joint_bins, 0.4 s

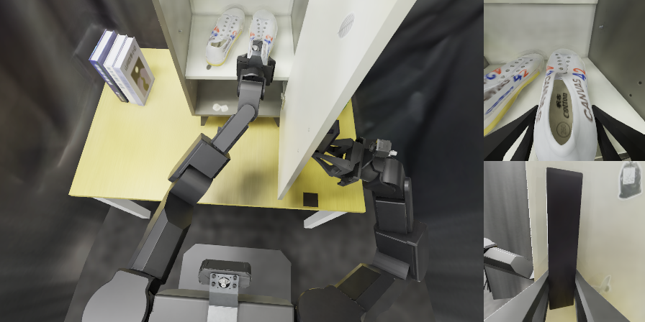R joints -43 49 10 -112 -104 29 43, 475 -176 491, 23 96 18, 97 -24 1, 28. L joints 69 10 -37 55 16 32 -46, 835 -32 379, 97 -7 -25, -8 -100 -2, 68. Torso joints 100. Base. Camera 237 -28 984, 37 3 -93, 8 -100 0

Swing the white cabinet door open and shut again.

128 128 128 128 128 128 128 0 141 130 119 101 148 130 141 71 128 128 128 128
